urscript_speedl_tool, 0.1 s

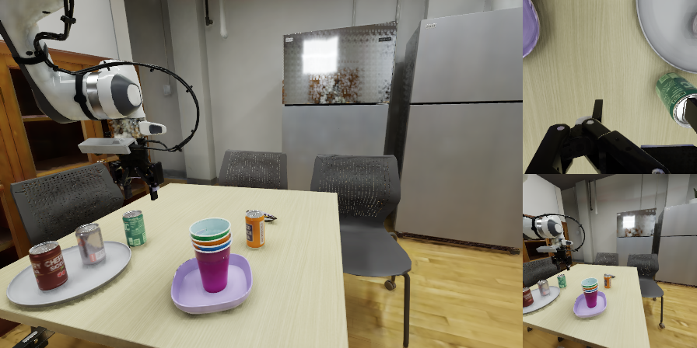R -337 242 663, 2 100 1, -97 2 24, 77. Camera 420, -1 26 96, 100 3 0

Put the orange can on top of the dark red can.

speedl(in_tool([-0.103, -0.246, 0.002, 0.00, 0.00, 0.00]), a=5)
rq_move(26)
